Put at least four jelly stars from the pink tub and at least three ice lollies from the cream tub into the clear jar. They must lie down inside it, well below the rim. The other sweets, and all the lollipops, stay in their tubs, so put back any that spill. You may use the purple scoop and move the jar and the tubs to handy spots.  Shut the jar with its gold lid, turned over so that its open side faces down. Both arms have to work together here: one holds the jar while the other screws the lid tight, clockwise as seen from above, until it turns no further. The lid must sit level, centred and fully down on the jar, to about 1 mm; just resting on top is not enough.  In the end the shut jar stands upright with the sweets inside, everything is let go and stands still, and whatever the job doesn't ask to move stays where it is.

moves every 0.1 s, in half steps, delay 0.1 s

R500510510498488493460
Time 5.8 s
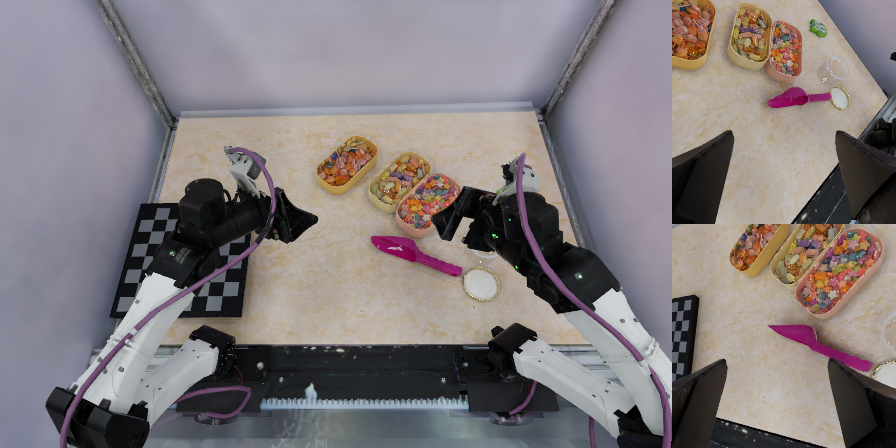C560 R551671353472549583589546503087 L477669359573529562567453443086

R499518520497476487460
R497538542496454473460
R490548554495434465470
R480554566495412458475
R473548571500398456487
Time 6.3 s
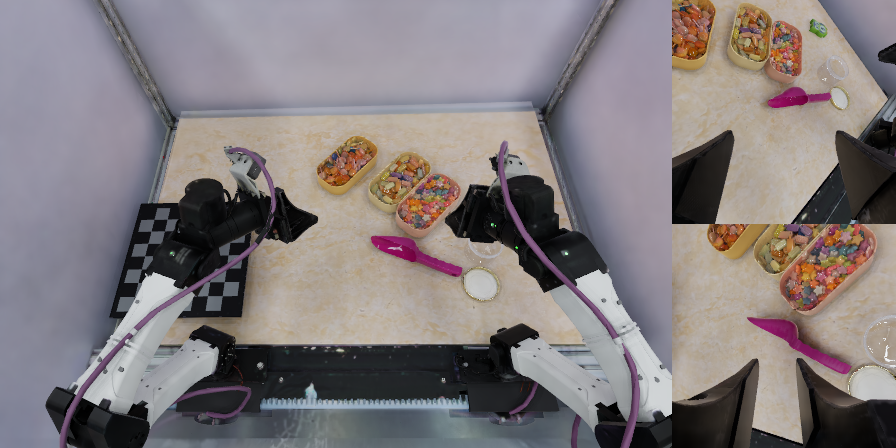C560 R553680359469560573593534512026 L477669359573529562567453443086

R473532575504388457500
R475530572508386458500
R480530569507386457500
R487542564502388456500
R494552562496390453500
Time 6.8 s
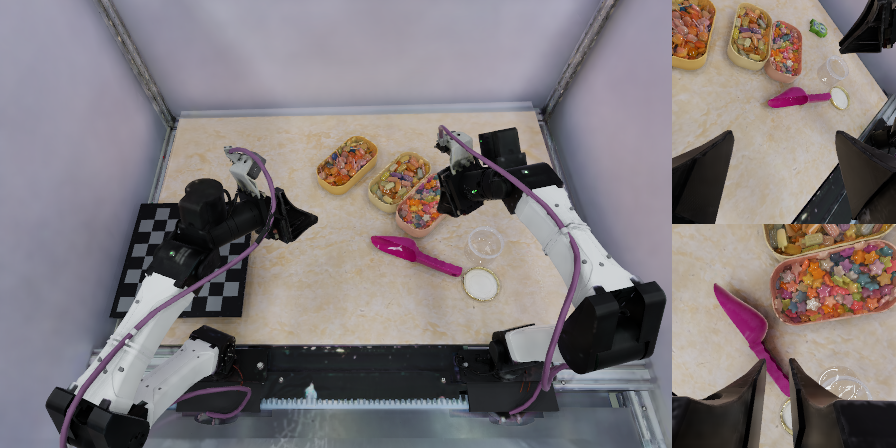C560 R551692374454576546581514557019 L477669359573529562567453443086

R499556556495392452500
R501556550492392452500
R503556544491394451500
R505558538491412460500
R509562533491432467500
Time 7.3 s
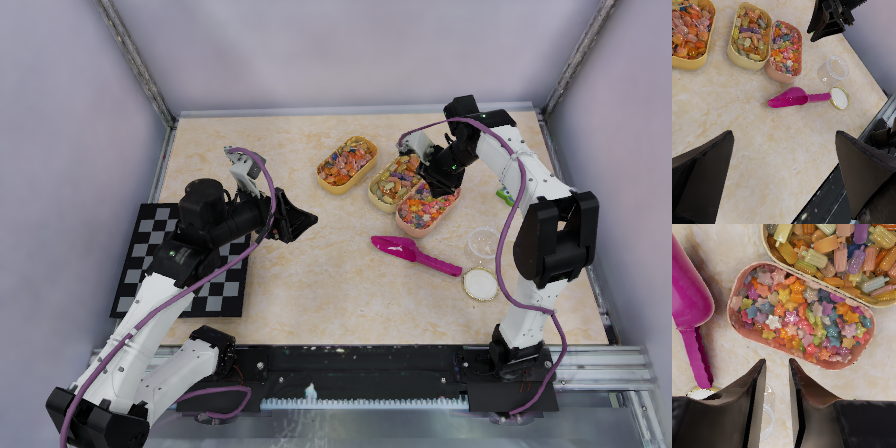C560 R550705392461591513531500595019 L477669359573529562567453443086

R515566530492456478500
R514564537496474486500
R509550530498484493500
R506536528500492497500
R502514522503494500500
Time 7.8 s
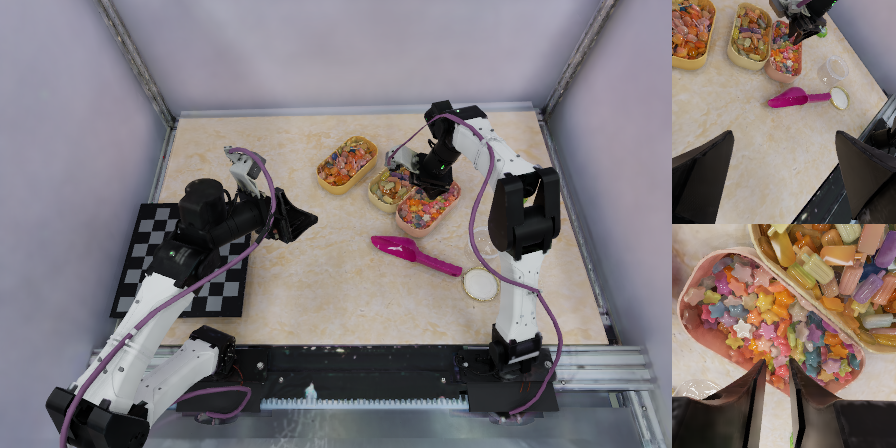C560 R551720398470595500508503600019 L477669359573529562567453443086

R503498518
R504492511
R505492507
R505494507
R505494507
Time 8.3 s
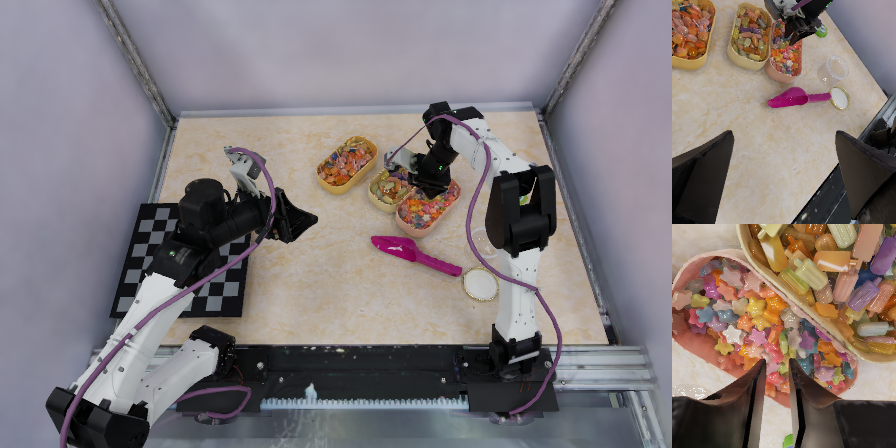C560 R550721399470595500507502600019 L477669359573529562567453443086

R505494504
R503498500
R502502494
R502504494
R501502496
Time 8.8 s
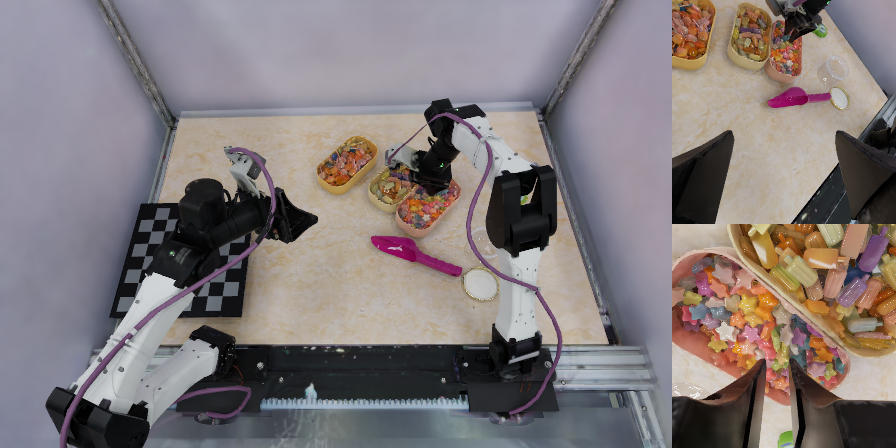C560 R551720401470595502506500600019 L477669359573529562567453443086

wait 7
R500514500
R501528498
R501538498
R504544495
R501534498
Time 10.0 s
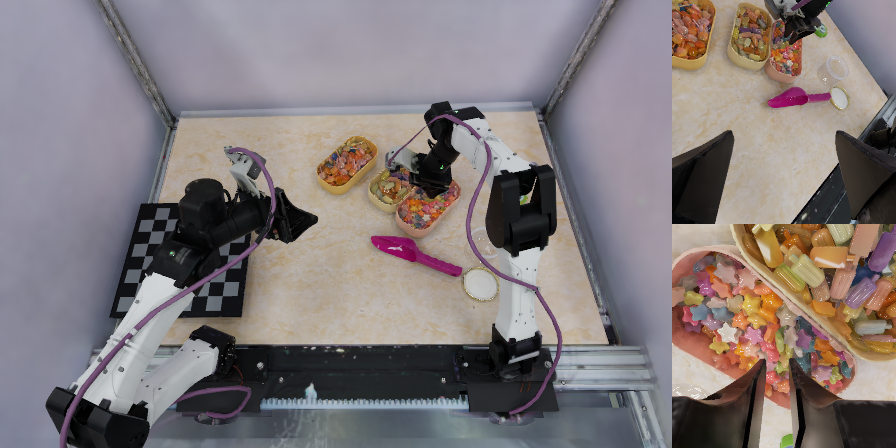C560 R551722400470595500506502600019 L477669359573529562567453443086

R500524503
R497516503
R499516502
R498514499
R500514497
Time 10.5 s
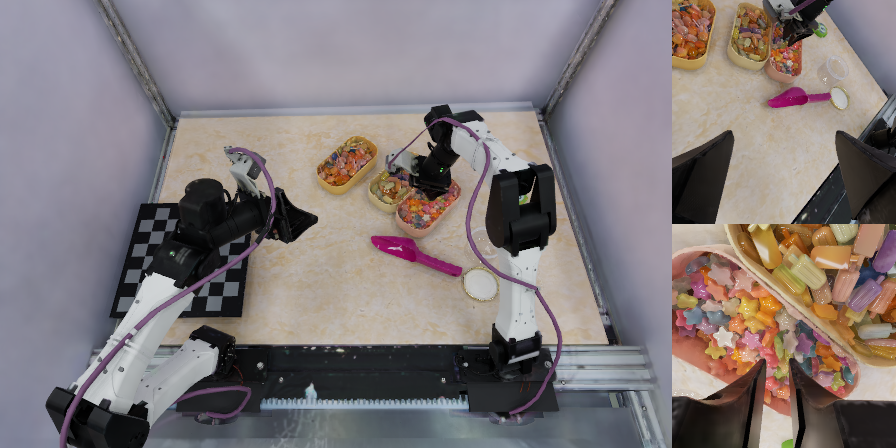C560 R551724400470595501507501600019 L477669359573529562567453443086

R500514497
R500510497
hold
hold
hold
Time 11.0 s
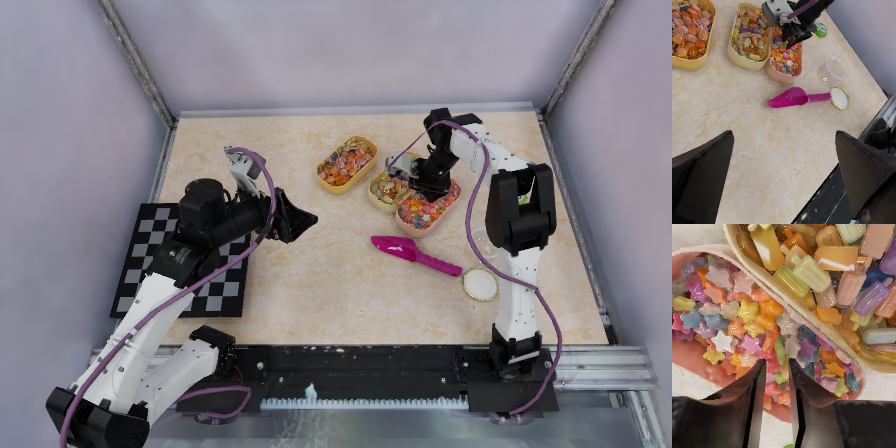C560 R551726400470595501506501600019 L477669359573529562567453443086

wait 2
R498508499
R499516502
R497522503
R498524506
R499518504
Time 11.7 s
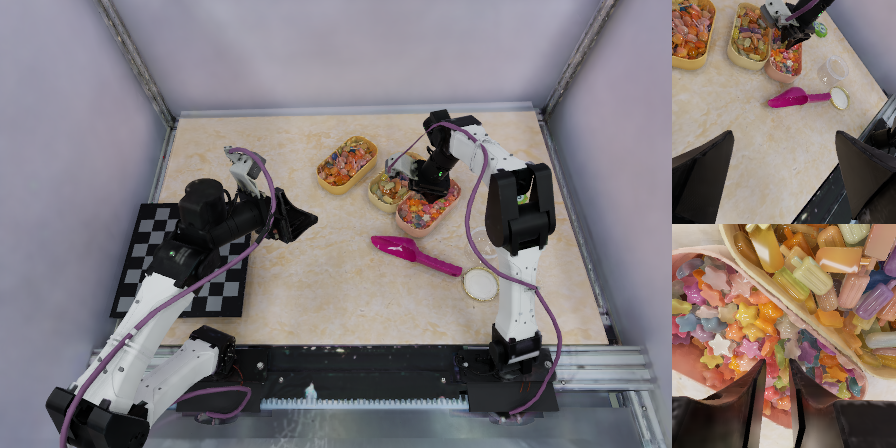C560 R551728400470595501506501600019 L477669359573529562567453443086

R499510504
R497502503
hold
hold
hold
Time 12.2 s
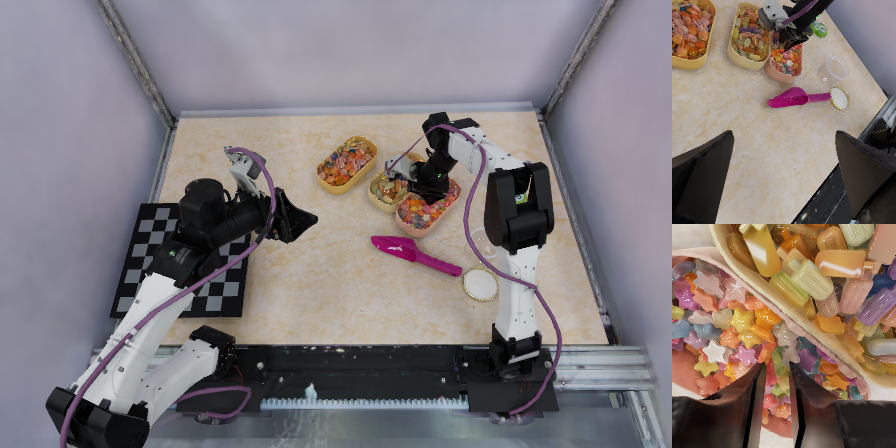C560 R551730400470595501506501600019 L477669359573529562567453443086

hold
R500500500500500500494
R500500500500500500494
R500500500500500500490
R500500500500500500492
R500500500500500500493
R500500500500500500495
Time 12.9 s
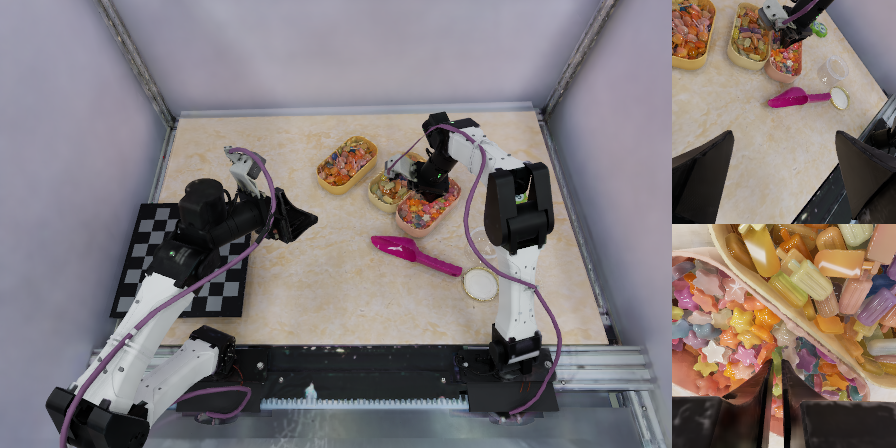C560 R551730401470595501506501600007 L477669359573529562567453443086

R500500500500500500495
R500500500500500500495
R500500500500500500504
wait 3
R499486502503500500500
R499472504506500502500
R498460506510500503500
R497446507513500503500
R497430510517500504500
R497412510523500506500
R500380510531500509500
R501358506538500510500
R531374471525526507500
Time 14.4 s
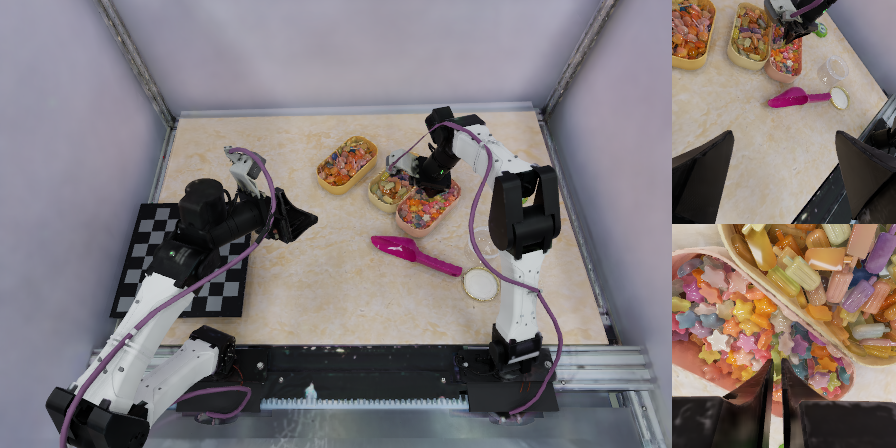C560 R551722401469595507506494600006 L477669359573529562567453443086

R560402435510552503500
R595442394490580500500
R619468375478598495500
R619482375475604493500
R615488377475604493500
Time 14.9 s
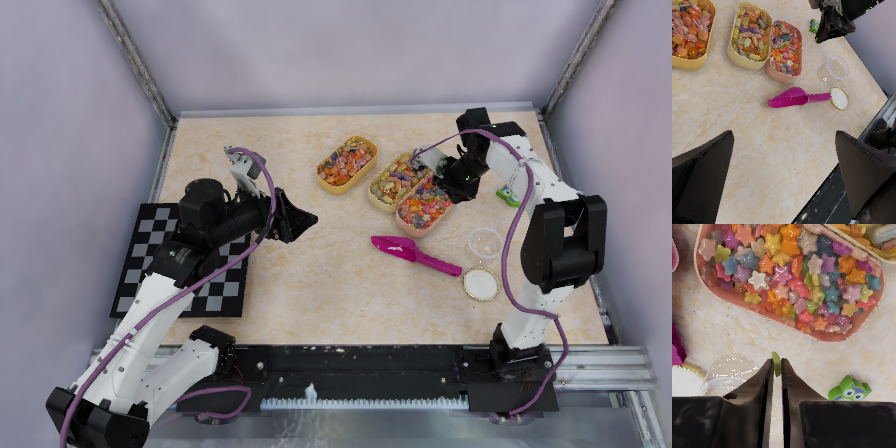C560 R564711386472595517538495592006 L477669359573529562567453443086

R595502392482576493500
R582514402491548495500
R559516427498524496500
R543512453503510497500
R523498488508504496500
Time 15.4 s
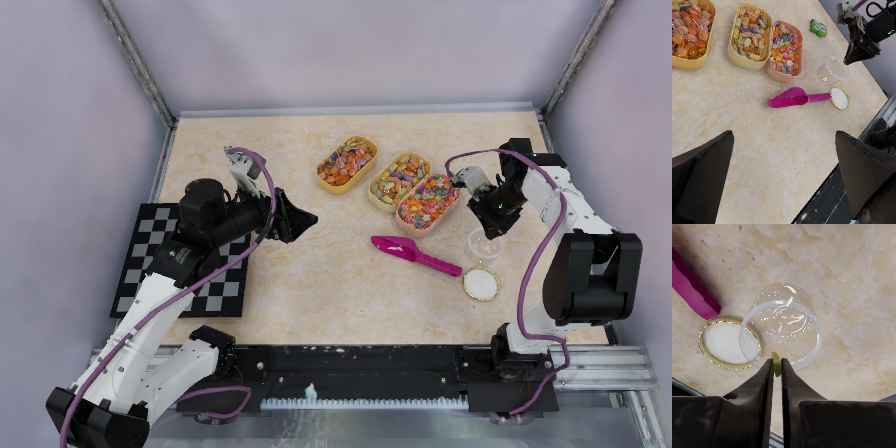C560 R581715365481597512570505571006 L477669359573529562567453443086

R512492504511500496500
R507488508511498496500
R507486508510498498500
R505484507510498498500
R505484507508500496500
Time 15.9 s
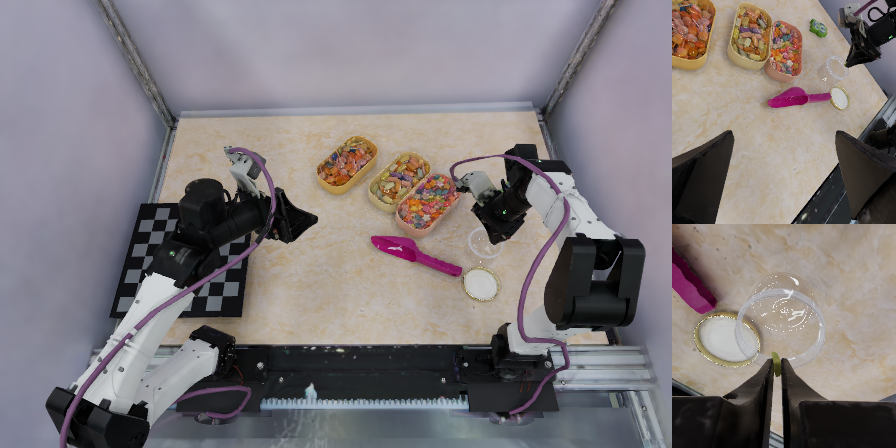C560 R583716364481597513571504571006 L477669359573529562567453443086

R503486505508500496500
R505490504
R503496503
hold
hold
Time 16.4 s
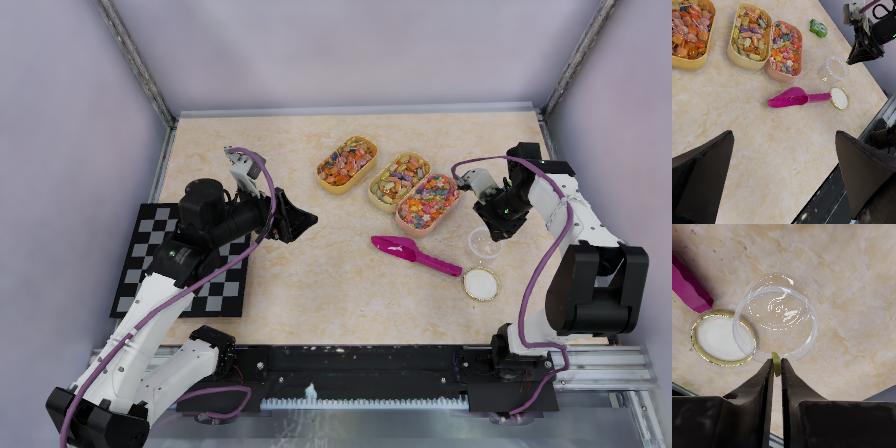C560 R583714364482597517571500571006 L477669359573529562567453443086

hold
hold
hold
R492516504
R485528509
R485546509
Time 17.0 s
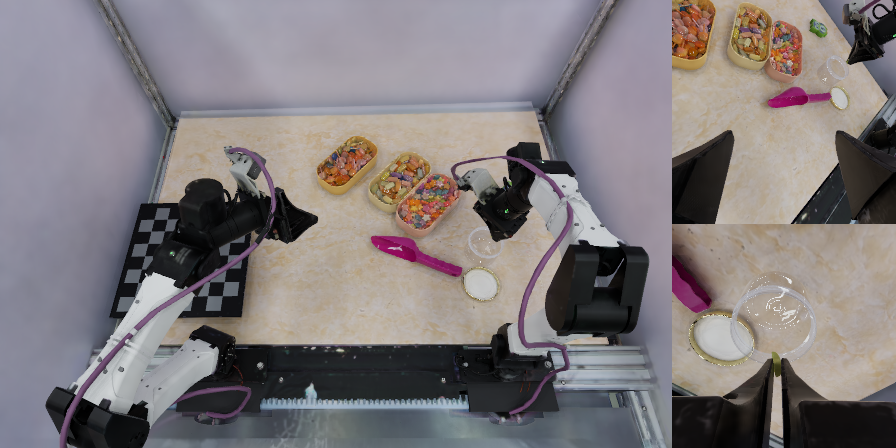C560 R584714364483597517571500571006 L477669359573529562567453443086

R485560506
R489568504
R493570505
R495558509
R494548511
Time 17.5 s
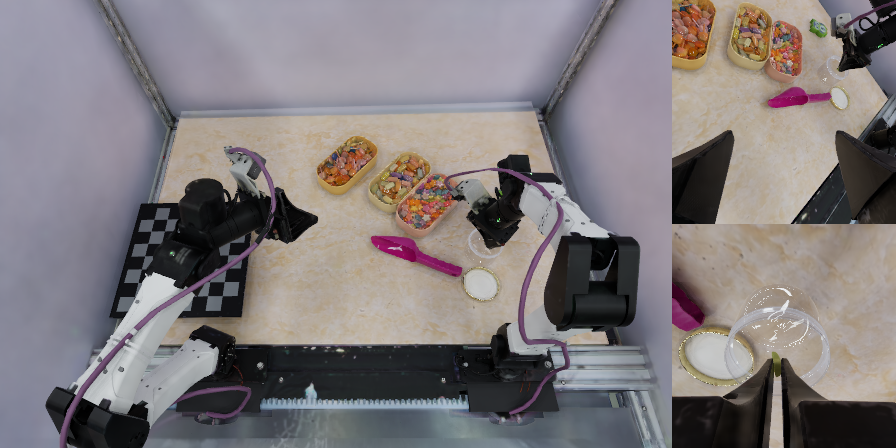C560 R582724364483597516570500571006 L477669359573529562567453443086

R494530511
R494520508
R493512505499502502514
R494512501496502502506
R494512498
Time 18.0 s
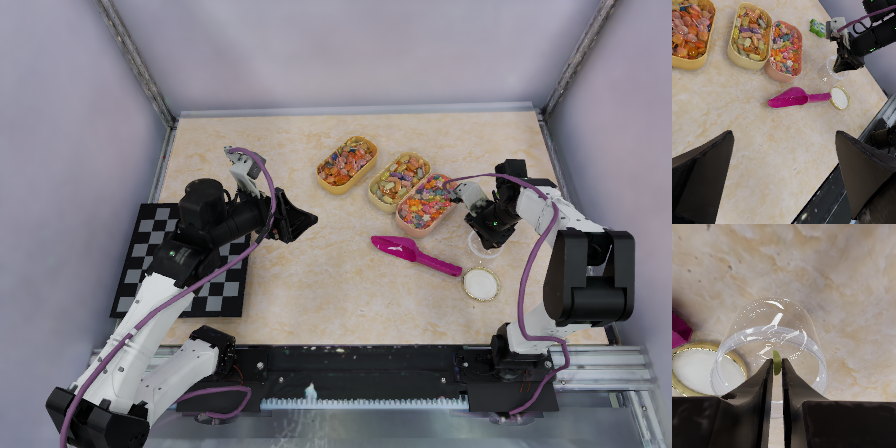C560 R583727366483597519570498571012 L477669359573529562567453443086

R494512495
R495508496
R496502499
hold
hold
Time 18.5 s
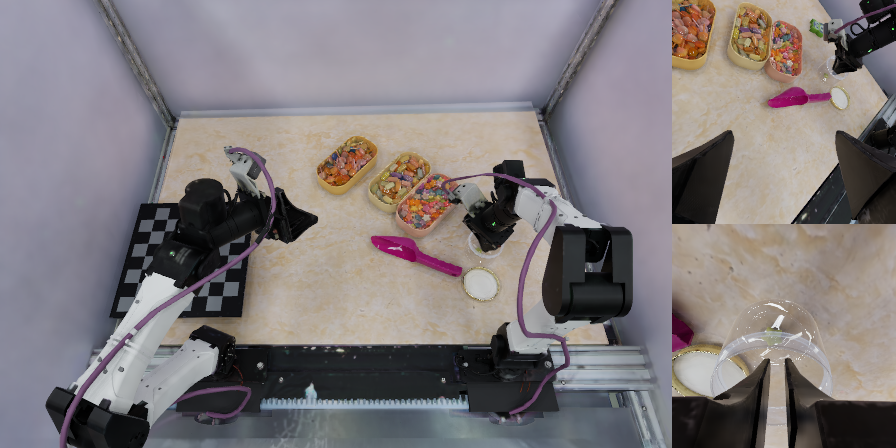C560 R582729365483597517571500571012 L477669359573529562567453443086

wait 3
R499472502
R499444502
R499396502
R496358502
R463372530500506500514
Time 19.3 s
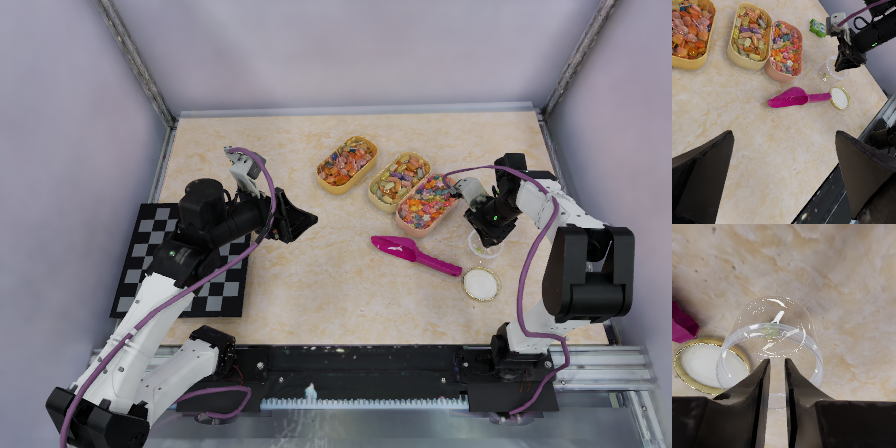C560 R582722367483597516571501571012 L477669359573529562567453443086

R429404550497510497514
R401456572488514496511
R395498582482520493500
R413526579483524492500
R432532571489524491500
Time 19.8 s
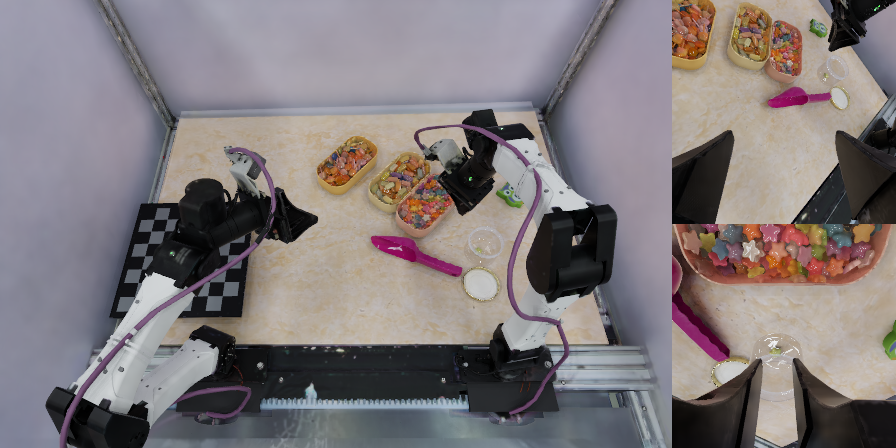C560 R567708381482597518571500571026 L477669359573529562567453443086

R453540555495520493500
R465546546499514494500
R480542535501510496500
R485530534505508497500
R492510532508506499500
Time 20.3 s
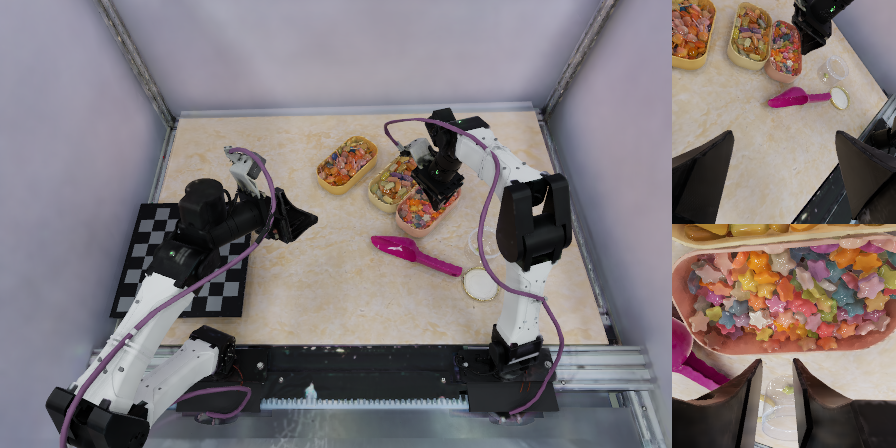C560 R555720391487599510577503564026 L477669359573529562567453443086

R497494529511504499500
R501488524511502499500
R502486520510502498500
R502488517507502498500
R503488515507502498500
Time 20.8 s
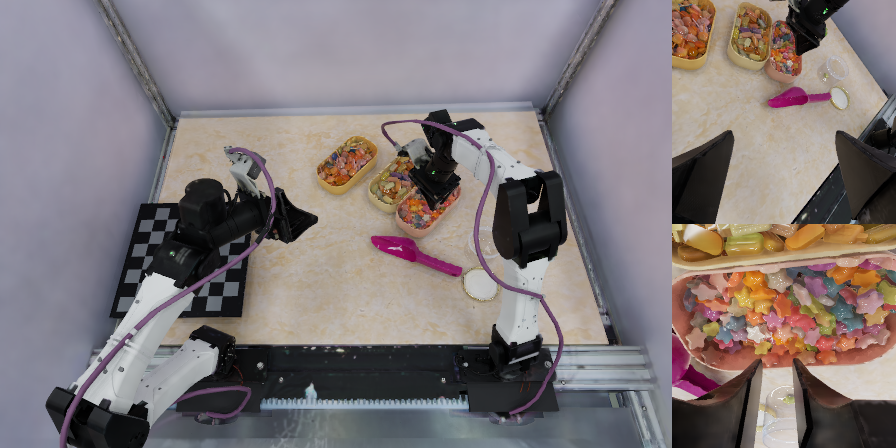C560 R554722393487599512578502563026 L477669359573529562567453443086

R502488514506500499500
R501494508
R502496504
hold
hold
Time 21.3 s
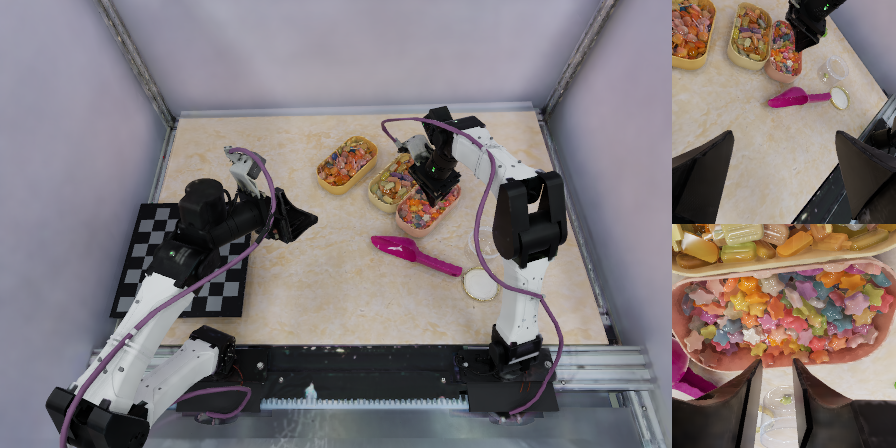C560 R554720394488598514578500562026 L477669359573529562567453443086

hold
R500516500
R497534500
R496544499
R497554495
R498548490
R498534490
R499522489
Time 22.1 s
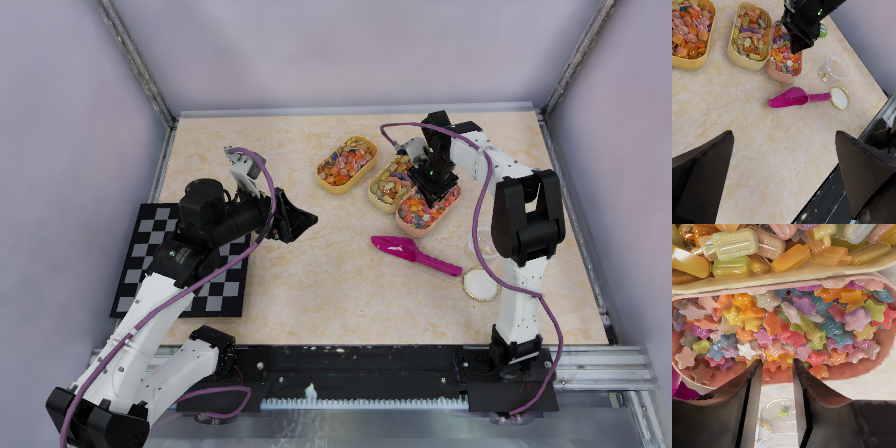C560 R554725396488598516578500562026 L477669359573529562567453443086

R500518487
R500518484
R500518484
R500514484
R499508492
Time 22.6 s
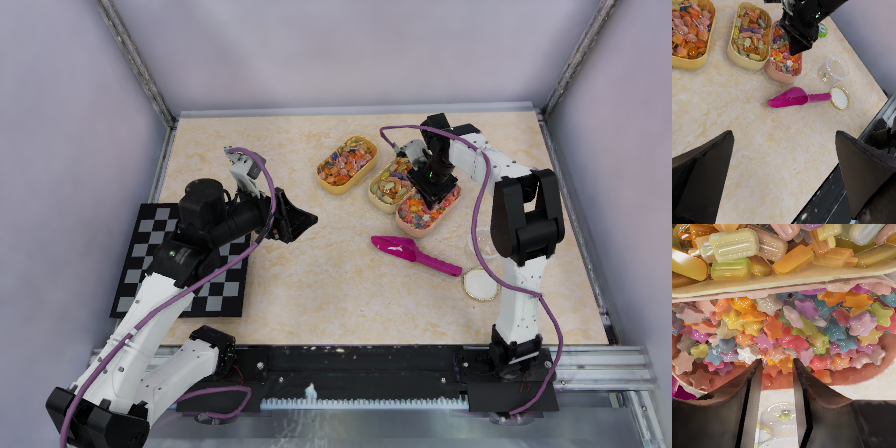C560 R554726395488598515578500563026 L477669359573529562567453443086

R500504497
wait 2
R500510500
R500518500
R500526500
R500528500
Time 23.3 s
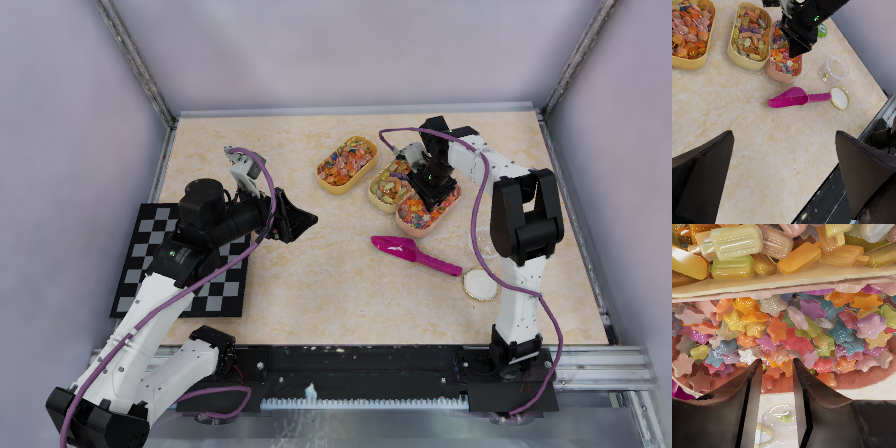C560 R553728394488598514578500563026 L477669359573529562567453443086

R499520502
R500510503
R500504503
hold
hold
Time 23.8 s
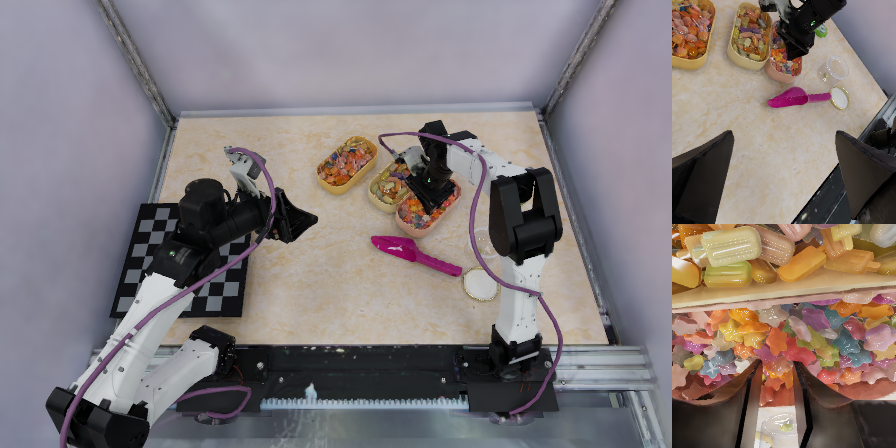C560 R553731395488598515578500563026 L477669359573529562567453443086

hold
R501502498500500500494
R501500498500500500494
R501500498500500500488
R501498498500500500490
R501498498500500500492
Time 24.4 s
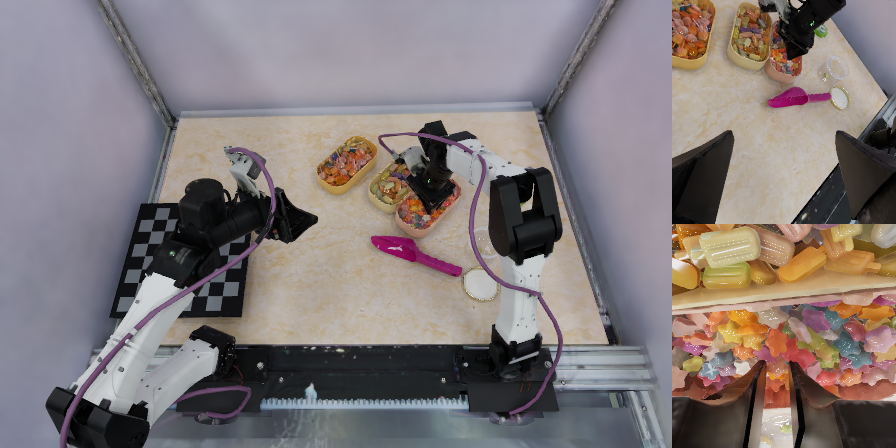C560 R553731395488598515578500563019 L477669359573529562567453443086

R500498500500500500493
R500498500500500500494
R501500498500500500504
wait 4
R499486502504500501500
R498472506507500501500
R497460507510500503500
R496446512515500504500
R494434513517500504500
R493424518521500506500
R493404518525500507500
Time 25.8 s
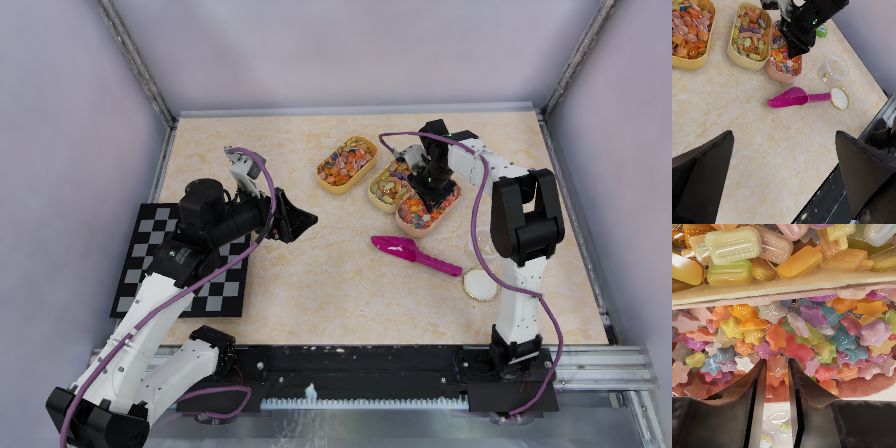C560 R553729395487598517578499563018 L477669359573529562567453443086

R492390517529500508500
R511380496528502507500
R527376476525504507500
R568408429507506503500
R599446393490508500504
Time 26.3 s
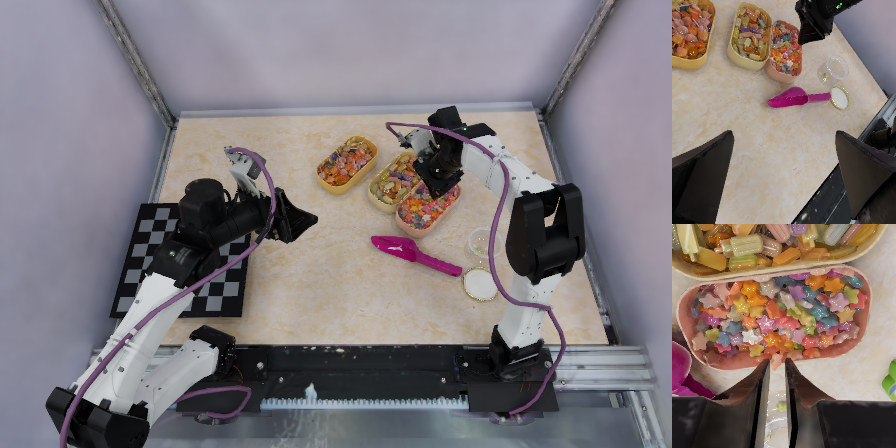C560 R554713395484594531578493562013 L477669359573529562567453443086

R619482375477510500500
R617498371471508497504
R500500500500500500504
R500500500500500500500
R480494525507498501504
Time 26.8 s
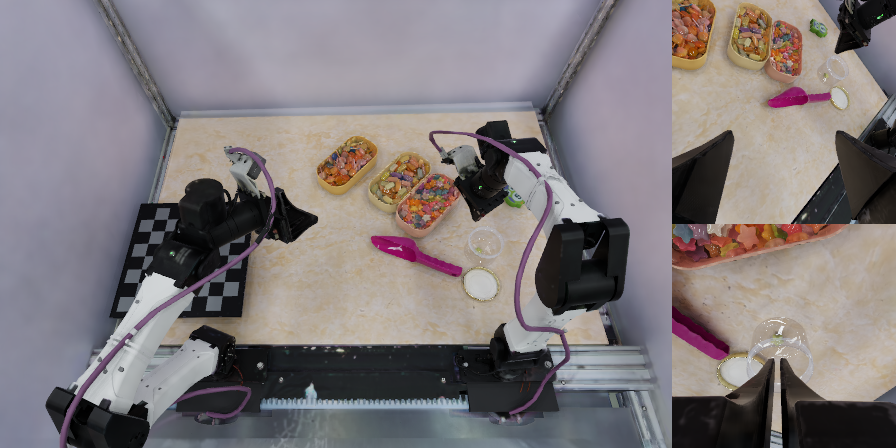C560 R572711377488597522583497555004 L477669359573529562567453443086

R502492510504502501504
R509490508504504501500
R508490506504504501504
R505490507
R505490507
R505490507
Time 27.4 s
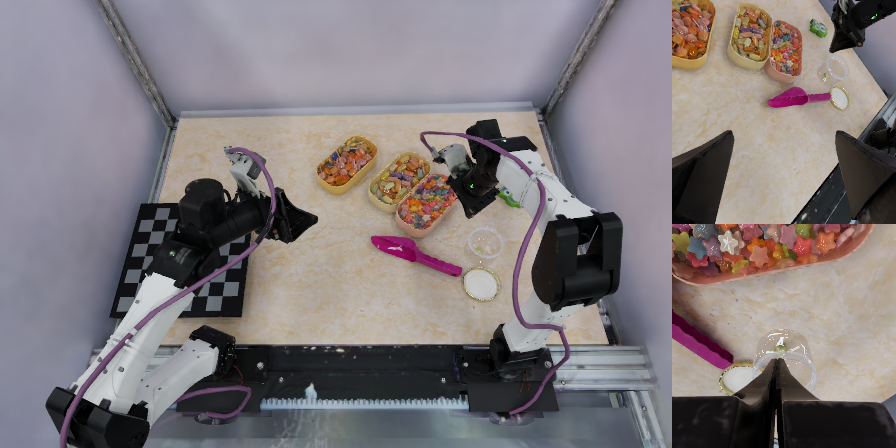C560 R570711379488597522582497557000 L477669359573529562567453443086

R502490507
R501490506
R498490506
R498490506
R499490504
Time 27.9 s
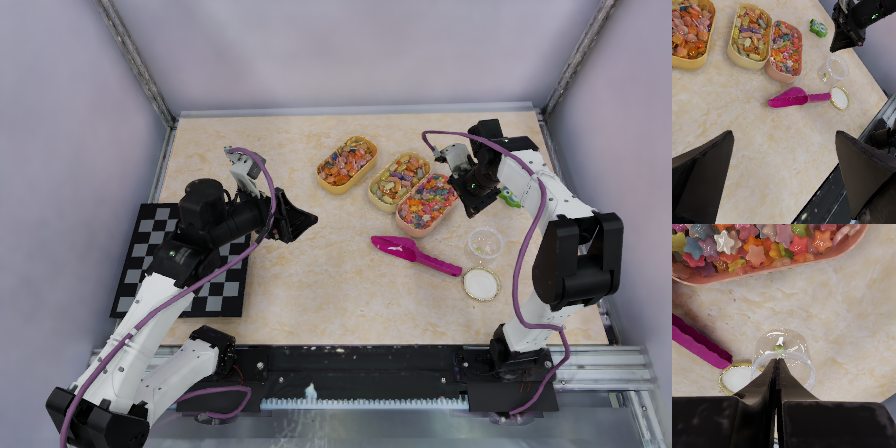C560 R571711379488597523583497556000 L477669359573529562567453443086

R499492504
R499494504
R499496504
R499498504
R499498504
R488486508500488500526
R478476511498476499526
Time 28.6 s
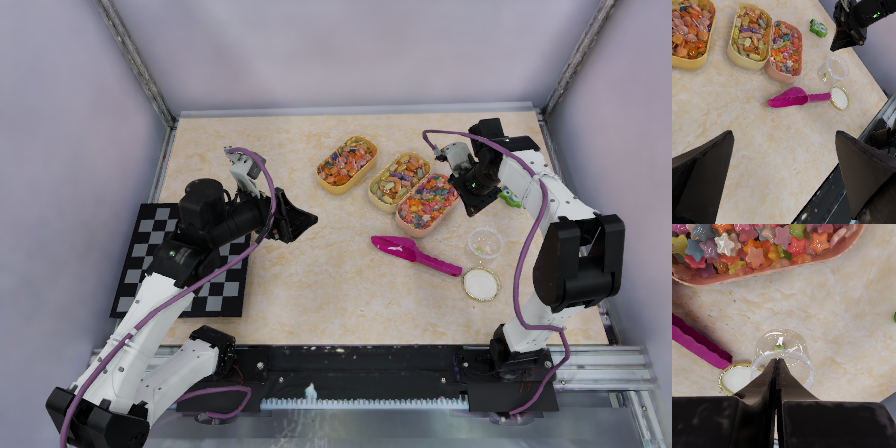C560 R571710379488596524583496556002 L477669359573529562567453443086

R454482519493444497522
R432502517481416492500
R416536509472404490500
R415560501468406489500
R425580494472432493500
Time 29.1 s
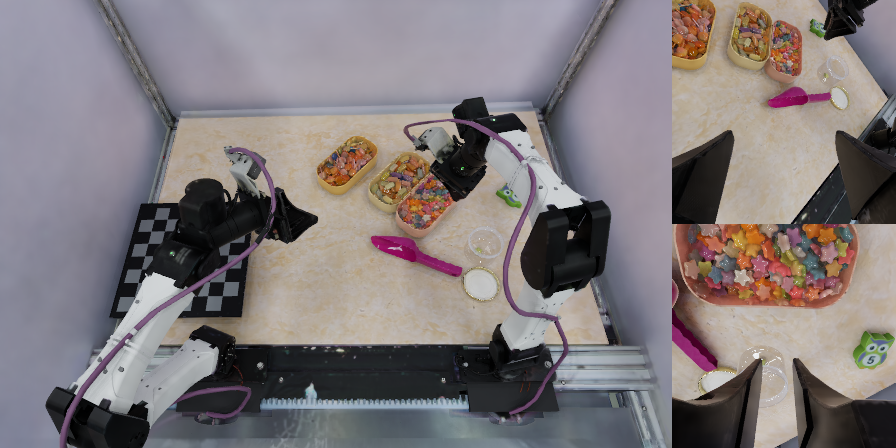C560 R561704389483596522561492579026 L477669359573529562567453443086

R432590499478458495500
R444584499483476499500
R455574502489486501500
R470552502492490501500
R480536496493492502500
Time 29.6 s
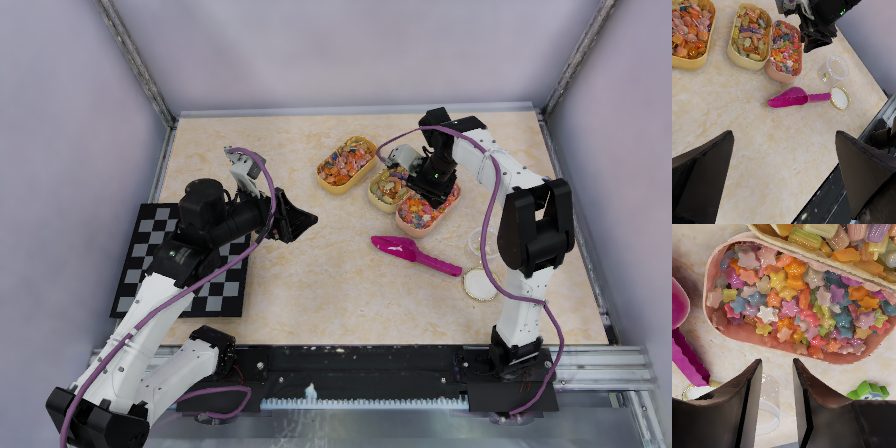C560 R552715390483598511543497590026 L477669359573529562567453443086

R486532489492494501500
R486532486489494501500
R487532484489494501500
R488532483487492500500
R488530483487494500500
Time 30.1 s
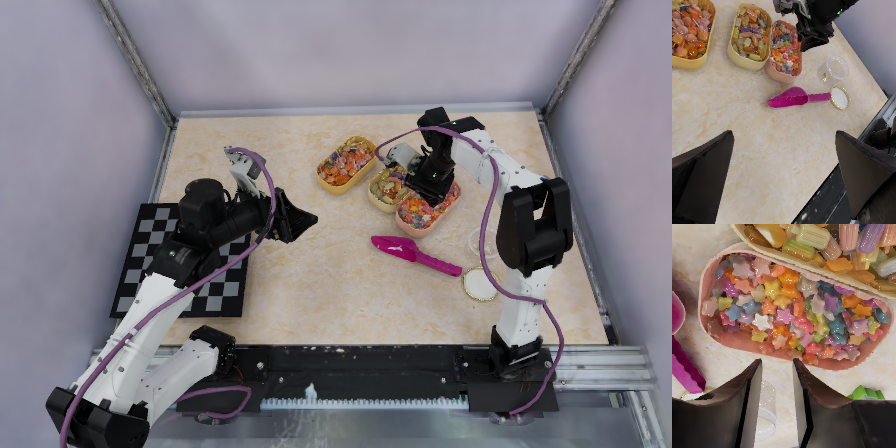C560 R551716391482598512543497590026 L477669359573529562567453443086

R493524484490494500500
R497512487494496501500
R502502491
R503500493
R504498495
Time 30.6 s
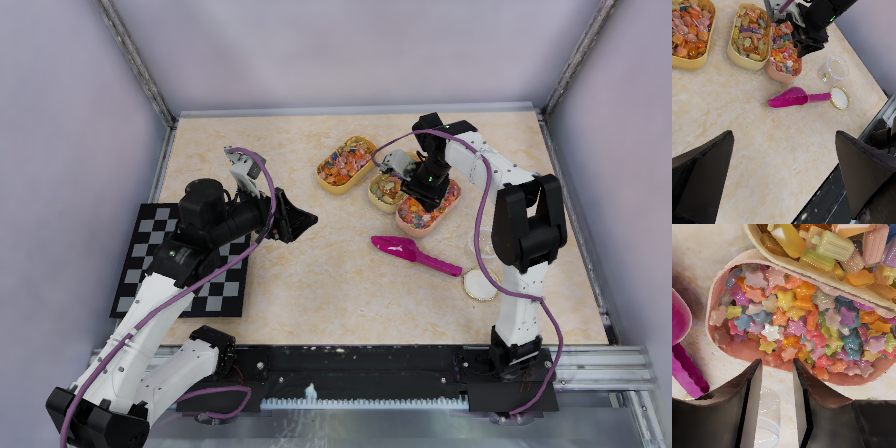C560 R549720390481598508540501591026 L477669359573529562567453443086

R504498495
R504496498
R503494500
R503494500
R503494500
R503494500
R503494500
R503494500
R498512499
R495530496
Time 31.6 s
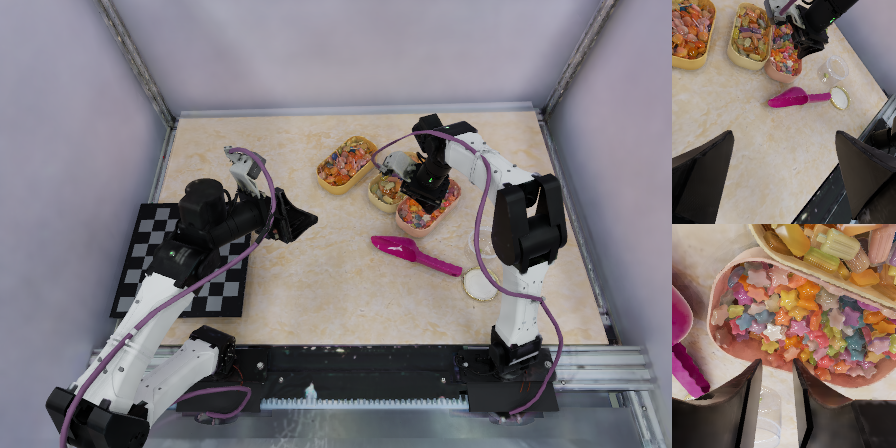C560 R549721389482598506540501592026 L477669359573529562567453443086

R493542497
R489542507
R487524516509502502500
R486512520509502502500
R488506518509502502500
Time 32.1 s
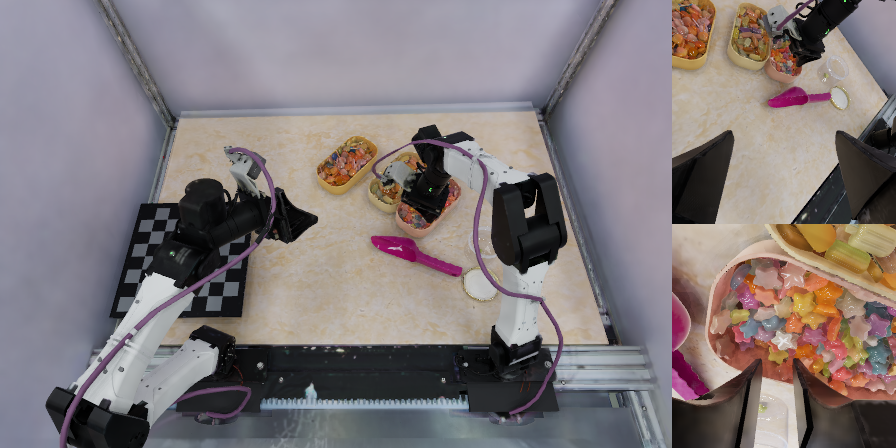C560 R550727386482598504540503592026 L477669359573529562567453443086

R489504514506502502500
R488504511
R490504510
R490504510
R494504508
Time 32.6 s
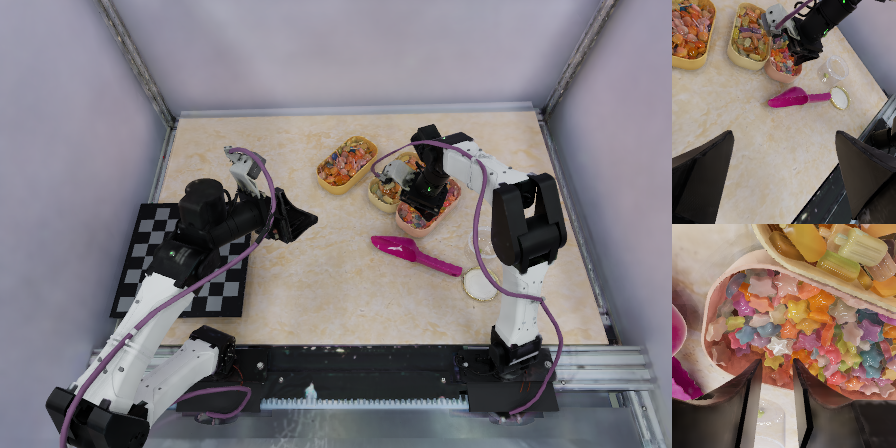C560 R549727388482598507540501592026 L477669359573529562567453443086

R497504503
R500504503
R502504501
R503504500
R503504500
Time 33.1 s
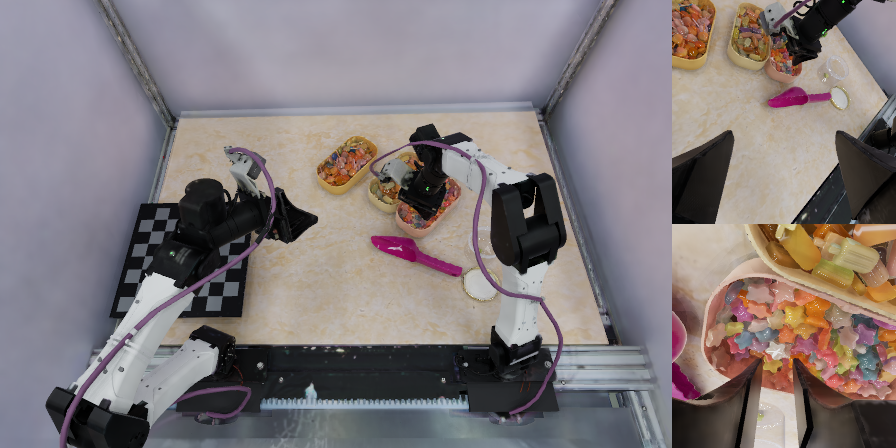C560 R548727389481598508541501591026 L477669359573529562567453443086

hold
R501504498
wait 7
R500508500
R500516500
R500524500
R498530499
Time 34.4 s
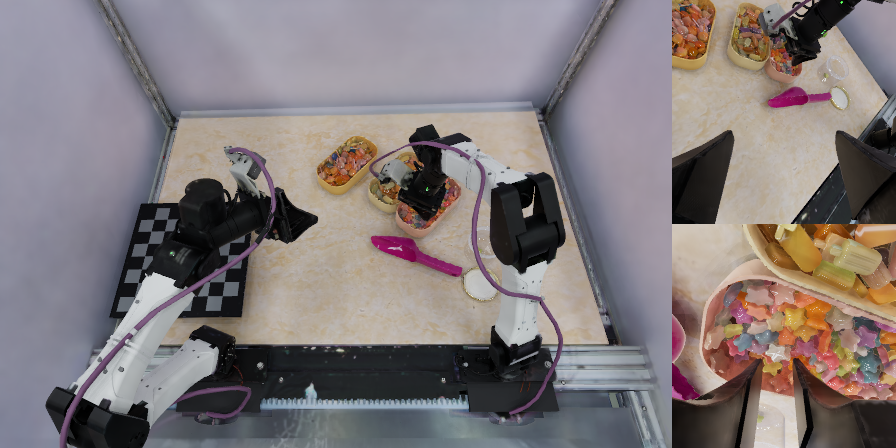C560 R548728389481598507541501591026 L477669359573529562567453443086

R498522499
R497514500
R499506502
hold
hold
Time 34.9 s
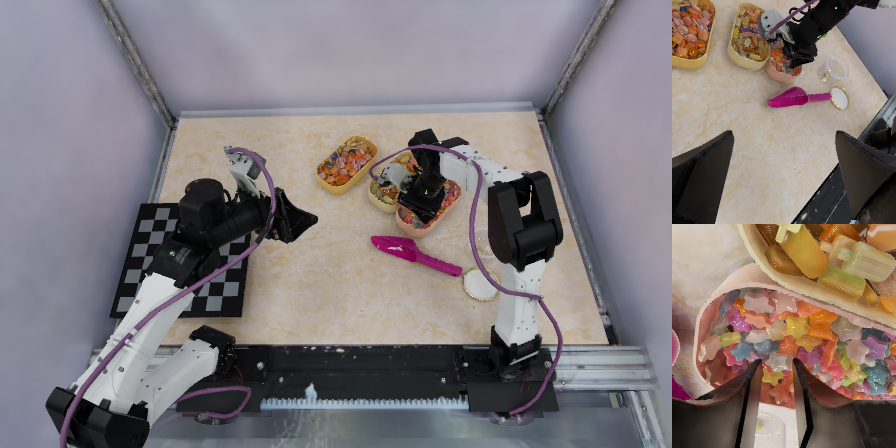C560 R548731388482598507541501591026 L477669359573529562567453443086

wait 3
R497500503
R497498503
R497498503
R497498503
R497498503
R497498503503498500494
R497498503503498500494
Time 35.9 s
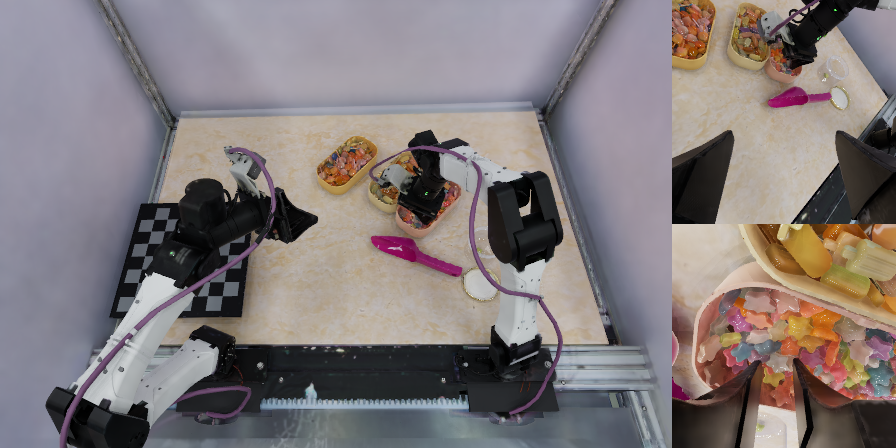C560 R549732388482598507541501591026 L477669359573529562567453443086

R497498503503498500488
R496498499500498500489
R496498499499498502491
R497498497499500502493
R497498497499500502494
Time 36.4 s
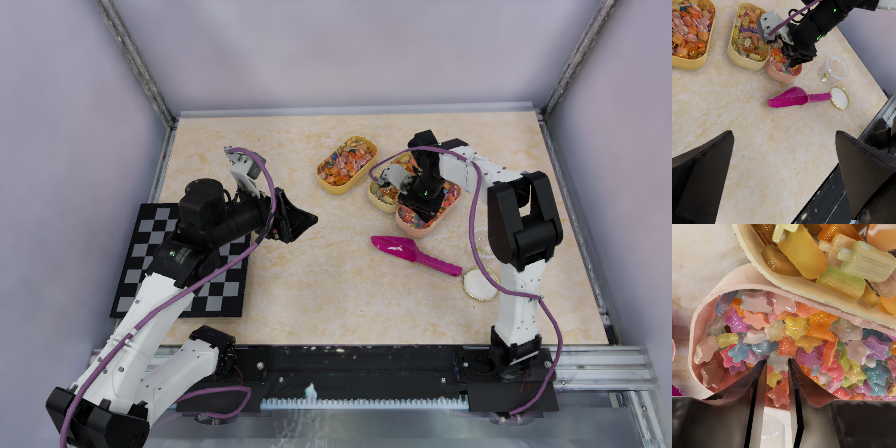C560 R549732389483598508541500591018 L477669359573529562567453443086

R497498497499500502494
R498498499499500502504
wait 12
R496484502503500503500
R495472506507500503500
R494460508510500503500
R496448512515500504500
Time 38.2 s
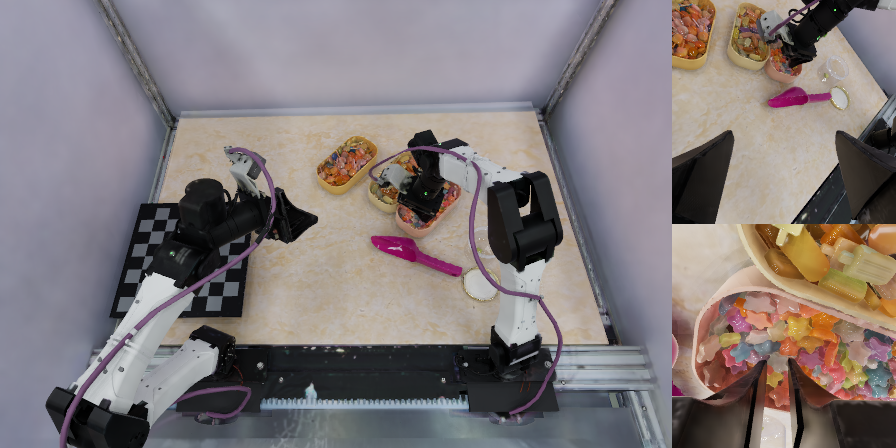C560 R548731388481598507541501591018 L477669359573529562567453443086

R496438517517500504500
R496430520522500505500
R500420523526500503500
R505416519526502503500
R512398514533504504500
